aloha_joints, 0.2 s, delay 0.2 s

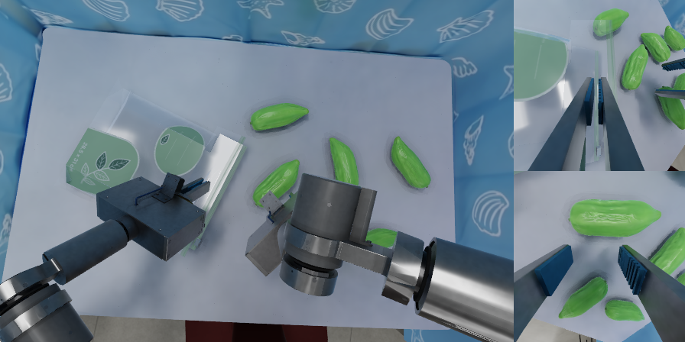R joints -7 106 150 54 -90 63 33, 387 -61 86, 17 -7 -98, 64 -75 16, 54. L joints -109 -87 137 -115 -18 86 -33, 439 98 104, 37 -51 -78, -47 -83 32, 5. Camera 402 12 637, 12 -4 -99, -5 -100 4
[-1.910, -1.527, 2.397, -2.011, -0.307, 1.507, -0.568, 0.07, -0.130, 1.845, 2.613, 0.938, -1.572, 1.107, 0.568, 0.73]

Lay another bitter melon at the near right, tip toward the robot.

[-1.910, -1.527, 2.397, -2.011, -0.307, 1.507, -0.568, 0.00, -0.186, 1.876, 2.659, 0.745, -1.508, 1.144, 0.942, 0.73]
